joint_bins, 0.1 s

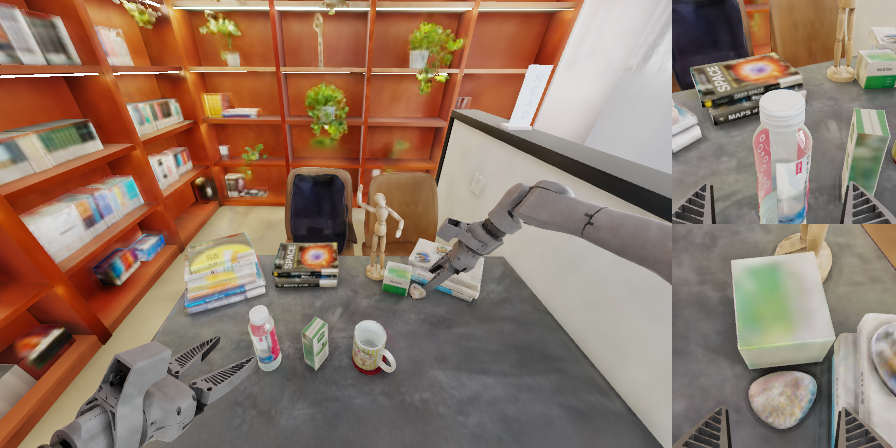R joints -17 -61 -60 -84 21 -39 60, 446 -280 82, 20 37 -91, 89 -46 1, 71. L joints 154 24 -32 -154 -28 12 -16, 157 227 171, 78 -36 -50, -42 -91 0, 85. Base. Camera -113 25 649, 84 -1 -55, 0 -100 0

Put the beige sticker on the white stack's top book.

126 132 127 131 128 128 124 154 128 128 128 128 128 128 128 183 128 128 128
